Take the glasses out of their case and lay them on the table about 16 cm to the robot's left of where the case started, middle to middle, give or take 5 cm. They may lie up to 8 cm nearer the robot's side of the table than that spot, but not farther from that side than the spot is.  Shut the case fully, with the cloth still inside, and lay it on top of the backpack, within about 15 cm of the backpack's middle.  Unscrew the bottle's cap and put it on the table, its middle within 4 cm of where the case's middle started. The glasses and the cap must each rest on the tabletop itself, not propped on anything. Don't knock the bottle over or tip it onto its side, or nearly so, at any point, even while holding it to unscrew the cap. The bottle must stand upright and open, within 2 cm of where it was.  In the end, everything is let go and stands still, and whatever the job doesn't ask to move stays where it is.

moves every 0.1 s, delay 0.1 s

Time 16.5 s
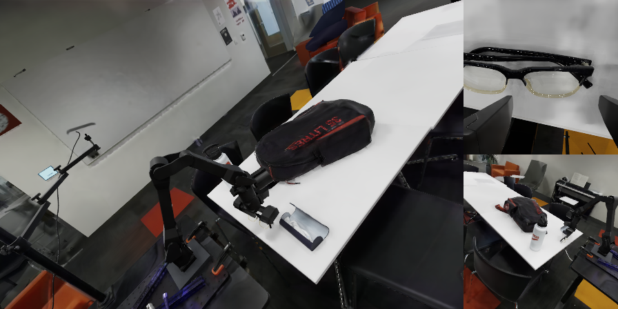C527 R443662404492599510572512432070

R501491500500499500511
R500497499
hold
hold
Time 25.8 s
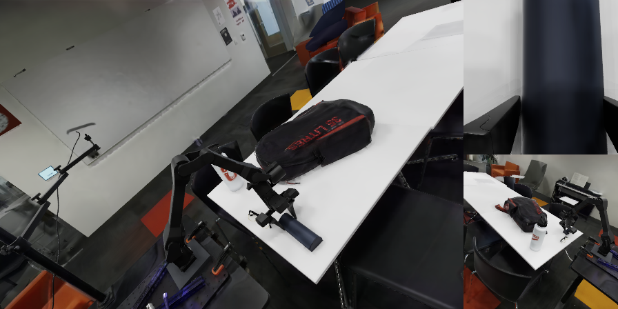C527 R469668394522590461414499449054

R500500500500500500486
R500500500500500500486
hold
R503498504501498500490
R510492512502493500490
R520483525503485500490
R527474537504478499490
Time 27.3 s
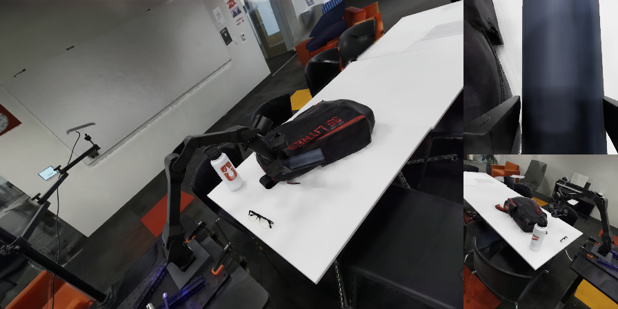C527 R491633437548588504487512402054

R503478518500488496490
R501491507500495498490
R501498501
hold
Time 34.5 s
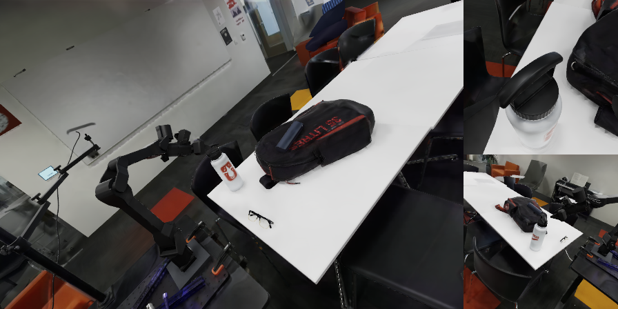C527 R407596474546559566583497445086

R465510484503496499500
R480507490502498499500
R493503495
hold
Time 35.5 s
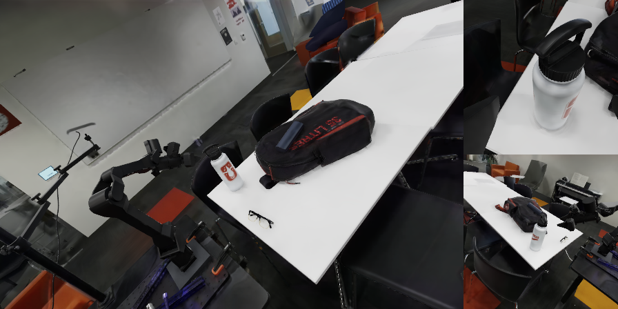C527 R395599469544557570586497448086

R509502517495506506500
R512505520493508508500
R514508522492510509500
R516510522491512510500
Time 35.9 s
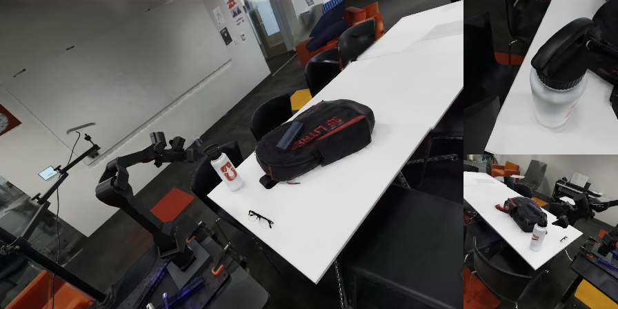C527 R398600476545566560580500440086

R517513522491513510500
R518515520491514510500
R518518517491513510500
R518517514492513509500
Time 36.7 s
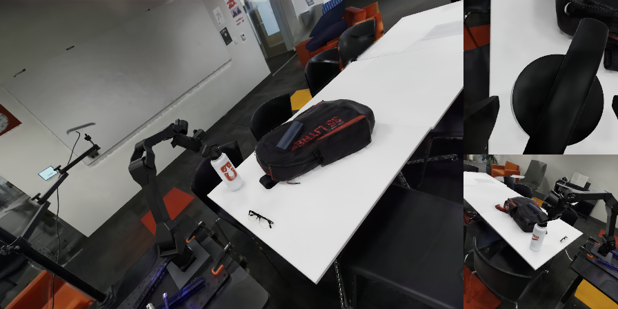C527 R411612487543586527555499416086

R503503501
hold
hold
hold
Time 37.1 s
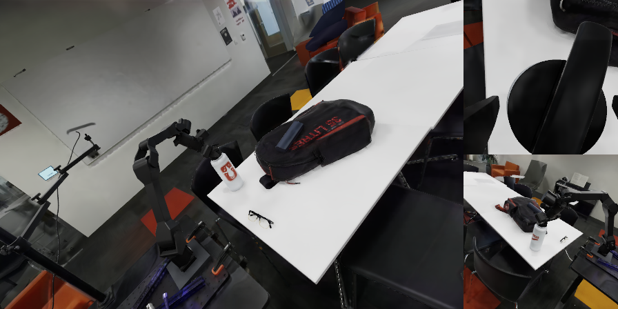C527 R412614488542587524552498415086

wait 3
R499500500500500500495
R499500500500500500495
R500499501501500500495
R501500500500500500495
R500500500500500500495
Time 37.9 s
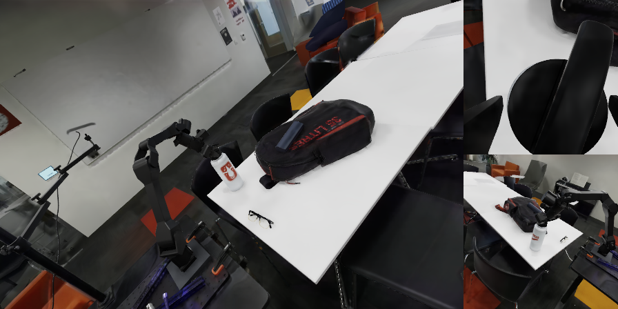C527 R412614488542587524552498415076

R500499500500500500495
R500500500500500500495
R500499500500500500495
R500500500500500500495
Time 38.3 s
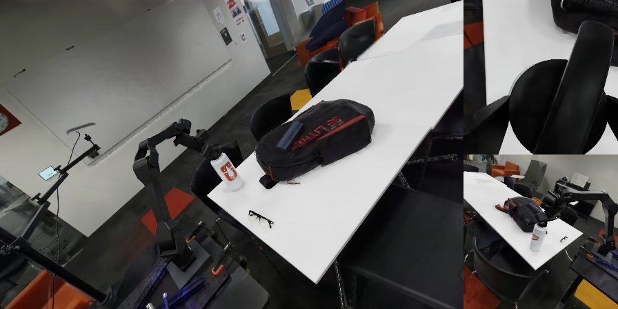C527 R412614488542588524552498415068

R500500500500500500495
R500500500500500500495
R500500500500492499508
R500502501500483499500
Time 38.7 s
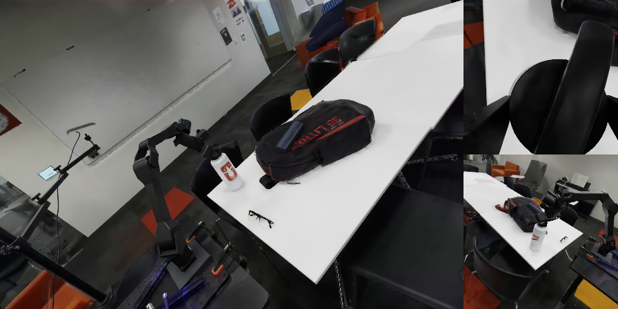C527 R412614488542587525553499416067

R500501501500479499500
R499501500499479499500
R499501500499479499500
R500501500499479499500
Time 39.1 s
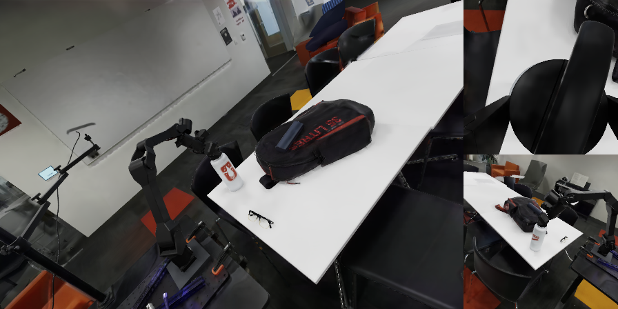C527 R412614488534587535574498433067

R499502501500479499500
R499501501500479499500
R499501500499479499500
R499500500499479499500
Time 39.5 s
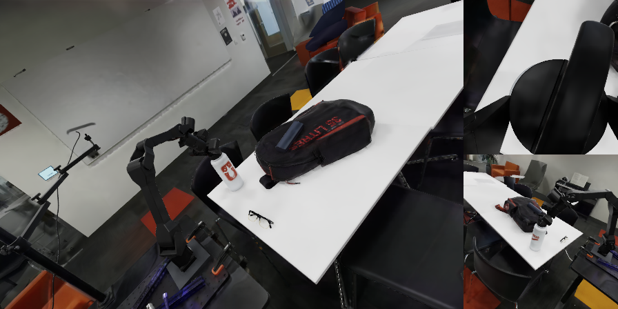C527 R412614488523587543590498457067

R498501500500479499500
R499502500500479499500
R499502500499479500500
R499501500499479500500
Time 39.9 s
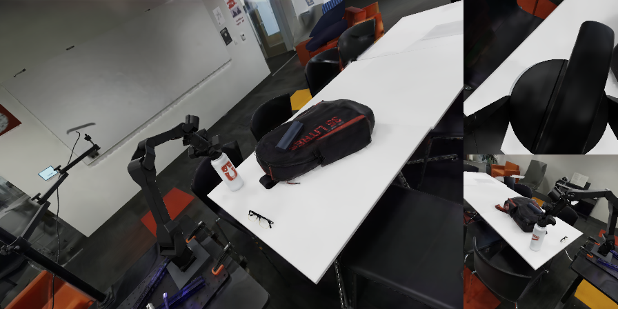C527 R412614488510587548599497485067

R498501500499478499500
R499501500500478499500
R499500500500479499500
R498501500499479499500
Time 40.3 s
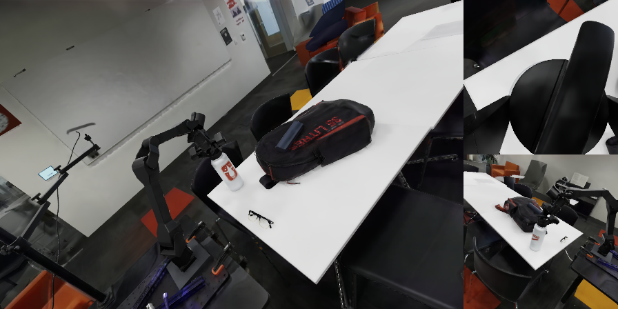C527 R412614488497588548599497511067

R498501500499479499500
R499501500500479499500
R499497500500487500500
R498493500500496501500
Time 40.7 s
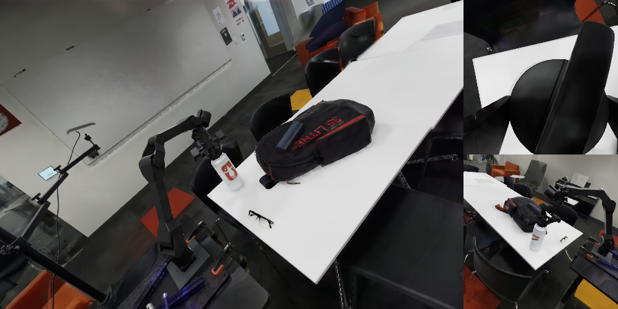C527 R412614488483588545591497541067

R499488500
R499485500
R500484500
R499484500
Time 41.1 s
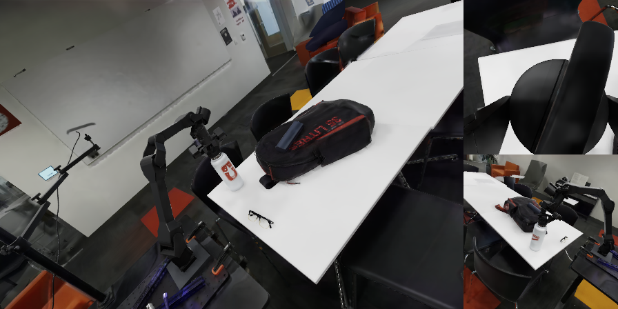C527 R412610488482588544591498542067

R499490500
R500496500
hold
hold
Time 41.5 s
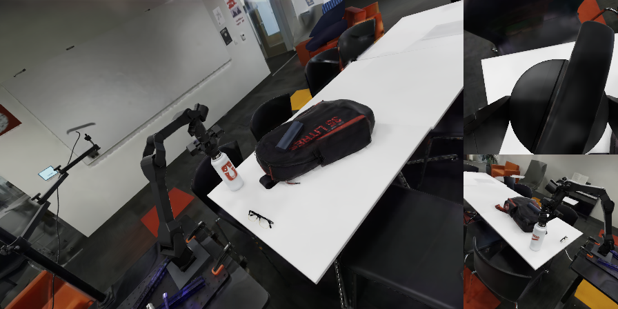C527 R412606488481588544590498543067

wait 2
R517499496502504499500
R555498483507514497500
R583496468511523495500
R572496467510521495500
R532498483504510498500
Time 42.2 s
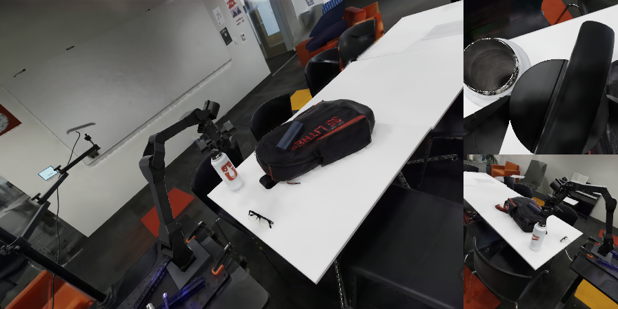C527 R434605480495583555597491522067

R505499497
R498499501
hold
hold
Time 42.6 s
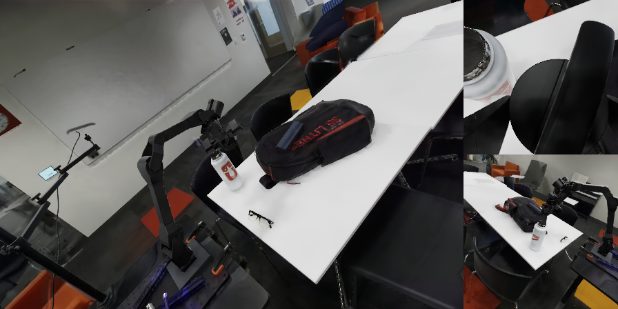C527 R438605478499582557598489518067

R507505497500502500500
R526517486500507500500
R549536468499515501500
R568553446497522502500
R574565425497528503500
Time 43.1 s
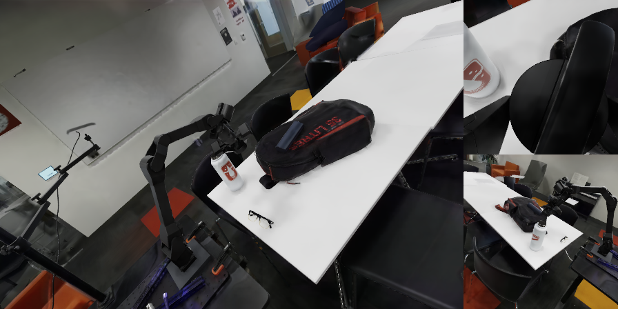C527 R447611473504582557599490508067

R571572406497531504500
R559575390498533505500
R540573383498533505500
R521567383498533504500
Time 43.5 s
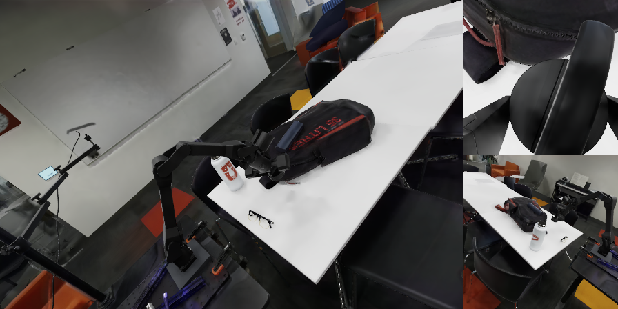C527 R477642431524585546592495462067

R504557394499530504500
R492546412499526503500
R486533435500520503500
R489519462500512502500
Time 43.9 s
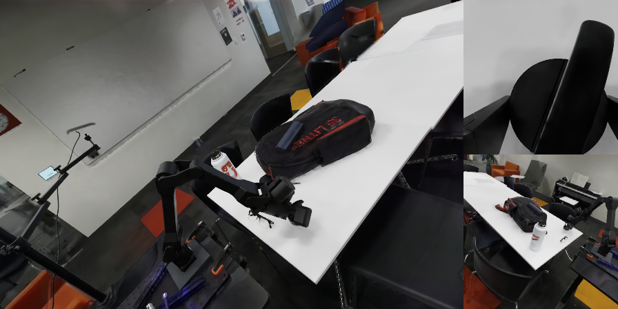C527 R478663392536588533571497429067

R495507485500504501500
R499501498
hold
hold
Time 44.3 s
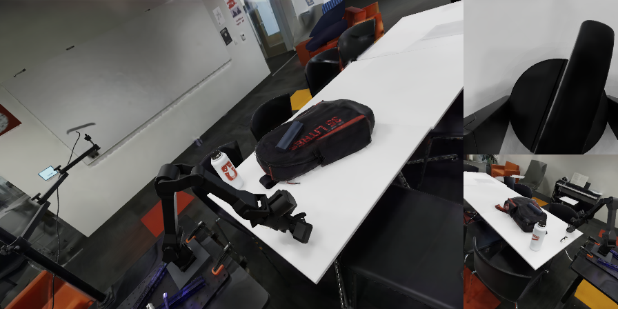C527 R476666385537588530566498425067

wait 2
R500502500
R501504500
R500505500
R500505500
R500504500
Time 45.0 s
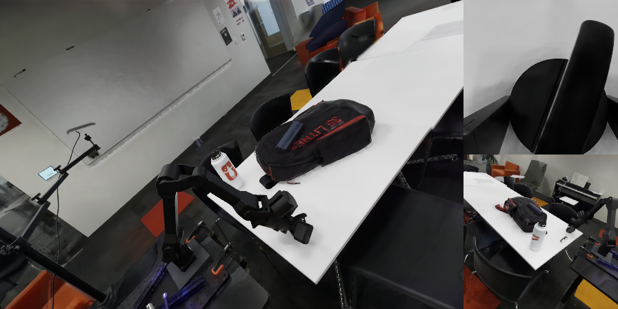C527 R476667385537588530566498425067

R500504500
R499504500
R500503500500500500520
R500502500500500500520
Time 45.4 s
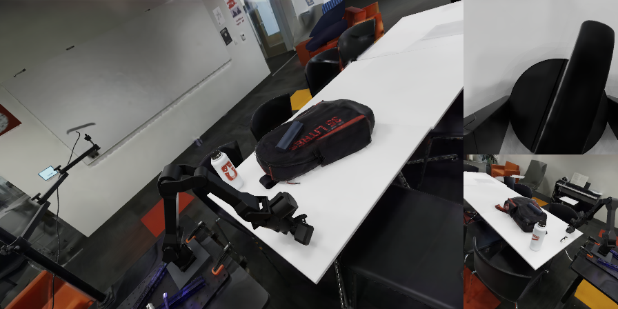C527 R476669385537588530566498425071

R499501500500500500512
hold
hold
hold
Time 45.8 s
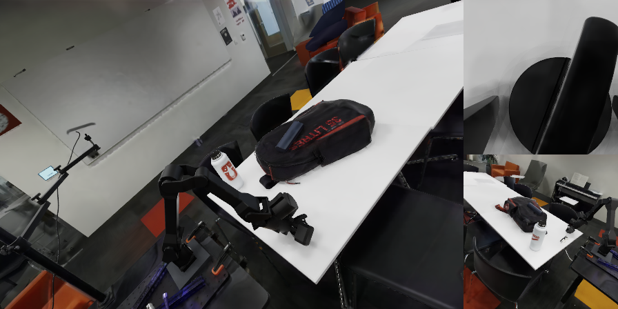C527 R476669385537588530566498425086

hold
R499493499
R498474496
R494455492
R488444490
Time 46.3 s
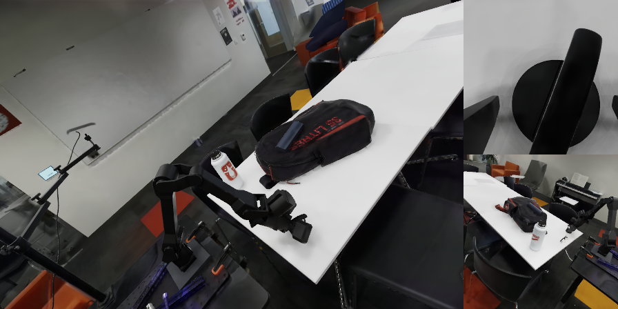C527 R475663384537588530566498425086

R484449491
R487465494
R494485497
R498497499
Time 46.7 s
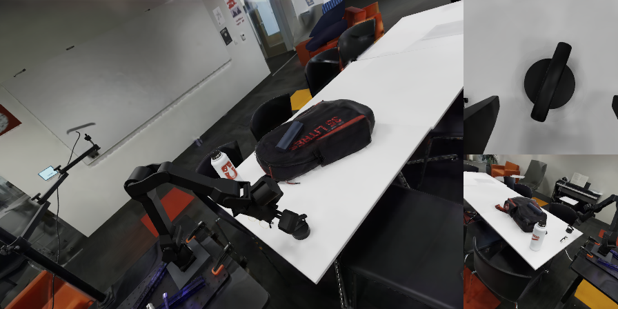C527 R471646381537588530566498425086

hold
hold
hold
hold
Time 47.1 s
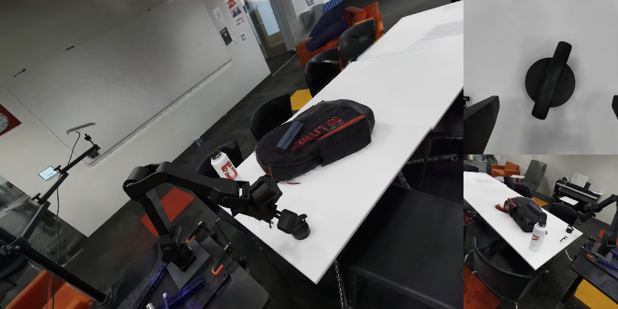C527 R471645381537588530566498425086

hold
hold
hold
hold
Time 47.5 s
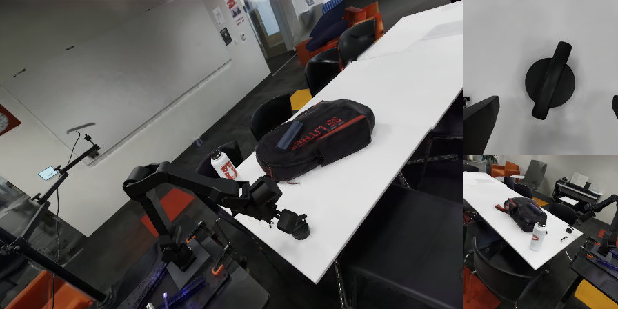C527 R471645381537588530566498425086

hold
hold
hold
hold
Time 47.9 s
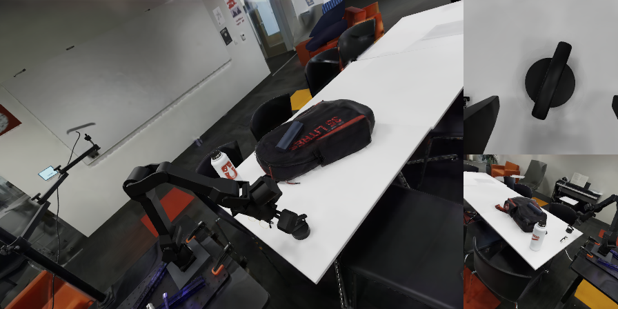C527 R471645381537588530566498425086

done
